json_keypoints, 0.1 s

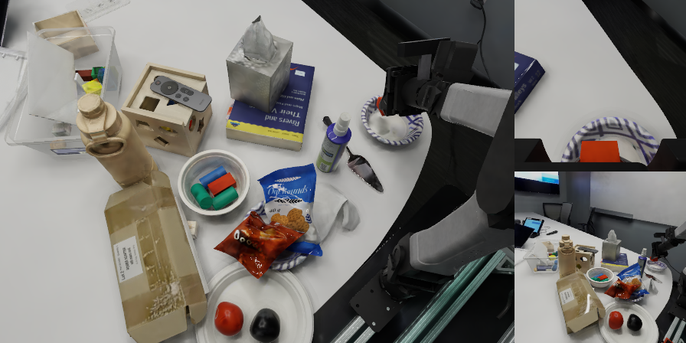R 272 -282 81, 65 -35 -67, -49 -87 -2, 38. Camera 102 268 701, 34 -29 -89, -64 -77 0
{"arm": {"points": [193.7, -239.9, 160.8, 286.5, -257.1, 81.2, 257.8, -307.6, 79.9]}}

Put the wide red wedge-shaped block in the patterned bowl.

{"arm": {"points": [189.9, -251.7, 142.4, 284.5, -275.7, 68.6, 261.3, -317.5, 68.0]}}
